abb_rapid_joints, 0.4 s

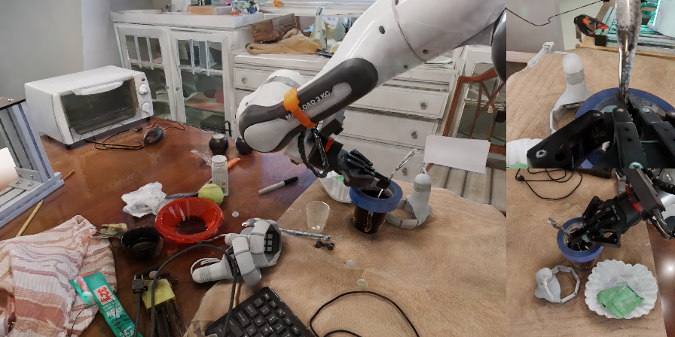R joints 2 56 -8 -68 -17 60 -21, 468 -125 132, -89 -25 -37, -26 96 -1, 7. Camera 385 523 511, 47 -73 -50, -85 -53 -1
MoveAbsJ [1.6,56.2,-8.0,-68.2,-16.7,60.0,-20.6], vmax, fine, tool0;
g_MoveTo 7.1;

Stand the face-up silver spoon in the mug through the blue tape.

MoveAbsJ [0.9,57.0,-7.7,-67.2,-15.3,59.6,-20.1], vmax, fine, tool0;
g_MoveTo 0.0;
